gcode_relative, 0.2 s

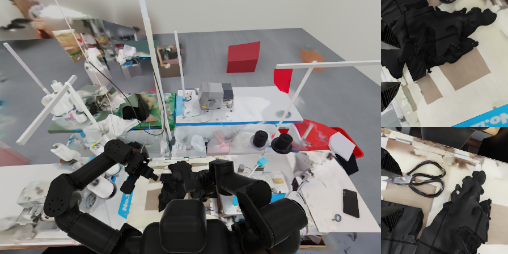R 244 -69 203, -7 26 -96, 97 25 0, 42. L 343 192 258, 18 -10 -98, 51 86 0, 46. Camera -52 -39 1123, 66 0 -75, -4 -100 -3

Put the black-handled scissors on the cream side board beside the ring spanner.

T1 G91 G1 X-3.2 Y1.0 Z-19.3 A-0.4 B1.3 C0.9 S42.2
T2 G91 G1 X0.0 Y0.0 Z0.0 A0.0 B0.0 C0.0 S47.5
